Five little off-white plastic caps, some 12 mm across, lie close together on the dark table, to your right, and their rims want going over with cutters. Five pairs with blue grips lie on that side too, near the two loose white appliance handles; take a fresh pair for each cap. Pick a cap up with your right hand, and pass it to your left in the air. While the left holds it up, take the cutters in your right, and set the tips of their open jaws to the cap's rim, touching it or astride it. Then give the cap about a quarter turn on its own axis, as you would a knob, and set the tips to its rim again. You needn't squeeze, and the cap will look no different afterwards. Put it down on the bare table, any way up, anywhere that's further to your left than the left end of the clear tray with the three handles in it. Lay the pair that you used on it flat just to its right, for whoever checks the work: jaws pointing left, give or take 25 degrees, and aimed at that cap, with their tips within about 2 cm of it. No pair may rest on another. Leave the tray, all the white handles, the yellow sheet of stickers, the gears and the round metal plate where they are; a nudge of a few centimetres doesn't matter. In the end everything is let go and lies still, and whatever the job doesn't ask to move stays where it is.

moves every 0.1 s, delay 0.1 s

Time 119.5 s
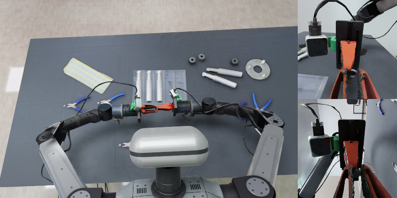C567 R504742345400501497501600500009 L504743345600500503503500400010

L500499500500500500490
L500500500500500500490
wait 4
R500500500500500500524
R500500500500500500524
R500500500500500500517
hold
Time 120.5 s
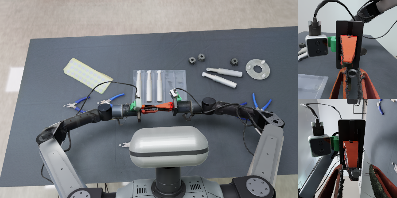C567 R504742345400501497501600500030 L504743345600500503503500400010

hold
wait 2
R515501501
R529501501502500499500
R554507505513500491500
